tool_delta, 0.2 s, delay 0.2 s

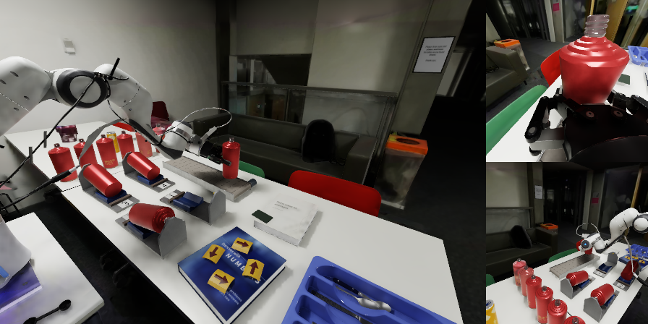R -42 414 926, 92 36 -14, -15 1 -99, 84. Camera 570, 1 41 91, 100 -2 0

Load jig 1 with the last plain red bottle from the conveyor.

R552569387479453503460
